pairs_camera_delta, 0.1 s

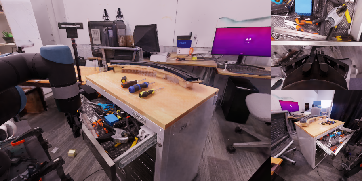R -219 153 493, 1 91 41, 65 30 -70, 1. Camera 295, -1 -91 -41

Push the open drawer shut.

position x=+9 y=+14 z=+14 rotation rx=+0.0 ry=-0.1 rz=+0.1 grip=-1
